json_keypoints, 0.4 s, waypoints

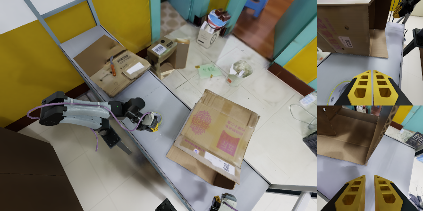R 221 -352 105, 67 31 -67, 50 -86 10, 13. L 212 86 129, 34 -79 -51, -91 -41 1, 0. Camera 63 -106 914, 29 33 -90, 75 -66 0
{"right": {"points": [140.0, -388.8, 185.1, 212.6, -337.2, 103.0, 229.0, -365.9, 106.2]}, "left": {"points": [171.3, 180.0, 190.6, 203.2, 81.5, 129.2, 221.5, 89.6, 128.9]}}

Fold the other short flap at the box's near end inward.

{"right": {"points": [157.7, -434.7, 178.8, 228.7, -370.3, 104.9, 248.1, -395.7, 108.3]}, "left": {"points": [170.8, 180.1, 191.0, 203.2, 82.0, 129.1, 221.5, 90.2, 129.0]}}
